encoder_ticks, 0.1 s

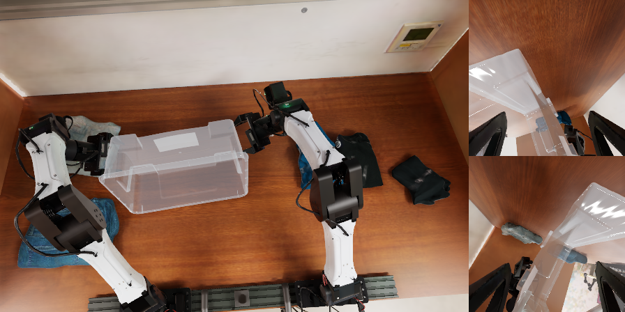R joints 13 131 111 -54 -48 82, 453 -11 136, 0 77 -64, -88 -30 -37, 80. L joints 26 131 117 -84 35 -50, 417 352 137, 16 -57 -81, 96 -11 27, 79. Camera 59 13 955, 38 -1 -92, -6 -100 -1
2197,3542,3306,1438,1497,2978,80,2342,3533,3384,1095,2452,1481,79

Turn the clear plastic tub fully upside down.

2228,3460,3261,1488,1463,2996,80,2329,3458,3362,1087,2559,1484,80
